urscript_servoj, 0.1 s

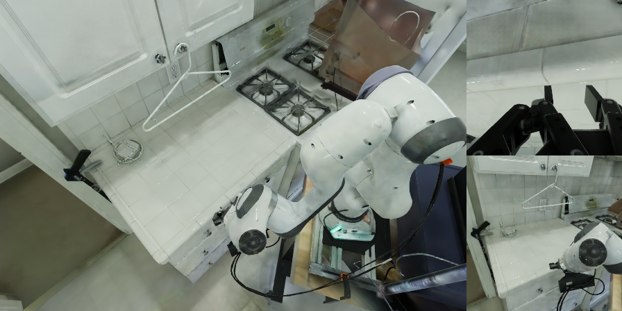R joints 38 -1 -6 -146 -57 132 124, 432 136 62, 36 -50 -79, 74 67 -9, 40. Camera 314 468 955, 15 -53 -84, -96 -27 0
servoj([0.6594, -0.0092, -0.1016, -2.5490, -0.9939, 2.3048, 2.1644])
rq_move(140)

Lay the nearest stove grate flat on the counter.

servoj([0.6334, -0.2387, -0.1337, -2.6933, -0.8853, 2.2159, 2.1194])
rq_move(138)
